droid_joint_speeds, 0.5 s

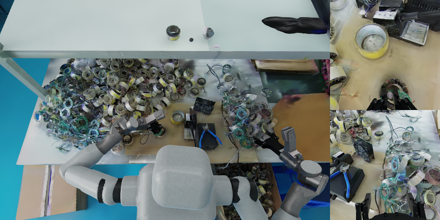R joints -55 30 81 -126 33 42 67, 259 -448 248, 76 30 -58, 36 -93 -1, 70. L joints -26 51 46 -119 -29 51 -32, 364 61 74, 22 -61 -76, -94 -35 0, 11. Camera -26 52 1165, 42 -2 -91, 0 -100 2

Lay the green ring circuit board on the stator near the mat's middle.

[0.00, 0.00, 0.00, 0.00, 0.00, 0.00, 0.00, 0.00, -0.05, -0.14, 0.07, 0.07, 0.05, 0.05, 0.04, 0.94]
